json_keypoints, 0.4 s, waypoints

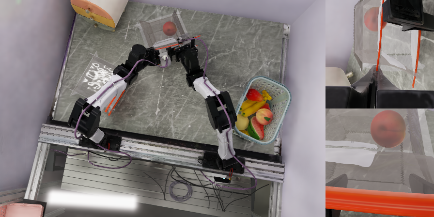R 525 15 84, 80 54 -27, 55 -83 -3, 90. L 452 115 176, 74 -47 -48, -65 -34 -68, 1. Camera -52 -11 1371, 19 3 -98, 17 -99 0
{"right": {"points": [429.2, -49.2, 116.6, 494.8, 61.3, 85.8, 555.5, -30.9, 82.7]}, "left": {"points": [362.9, 171.1, 232.9, 445.3, 111.5, 168.3, 459.2, 118.7, 183.0]}}

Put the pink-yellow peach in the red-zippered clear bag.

{"right": {"points": [396.5, -72.0, 162.5, 461.2, 38.7, 130.9, 522.8, -52.9, 128.7]}, "left": {"points": [363.6, 171.2, 235.7, 448.0, 112.7, 172.8, 460.7, 119.6, 186.6]}}
